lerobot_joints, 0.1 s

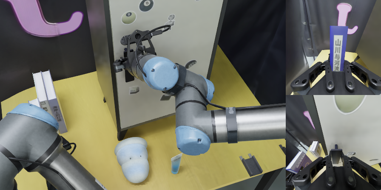R joints -21 -102 -90 -48 42 51, 546 122 557, 82 4 -58, 5 -100 0, 33. L joints -49 -137 -145 87 55 2, 537 441 267, 97 7 -23, 9 -99 11, 37. Camera -190 322 1307, 60 -20 -77, -32 -95 0
{"right_j1.pos": -21.5, "right_j2.pos": -102.2, "right_j3.pos": -89.7, "right_j4.pos": -47.7, "right_j5.pos": 41.7, "right_j6.pos": 51.1, "right_grip.pos": 37, "left_j1.pos": -49.5, "left_j2.pos": -137.0, "left_j3.pos": -145.5, "left_j4.pos": 86.8, "left_j5.pos": 54.6, "left_j6.pos": 2.2, "left_grip.pos": 43}

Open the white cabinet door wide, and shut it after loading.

{"right_j1.pos": -20.8, "right_j2.pos": -100.4, "right_j3.pos": -92.2, "right_j4.pos": -45.3, "right_j5.pos": 42.7, "right_j6.pos": 48.9, "right_grip.pos": 0, "left_j1.pos": -51.3, "left_j2.pos": -136.4, "left_j3.pos": -146.8, "left_j4.pos": 87.7, "left_j5.pos": 57.1, "left_j6.pos": 0.1, "left_grip.pos": 0}
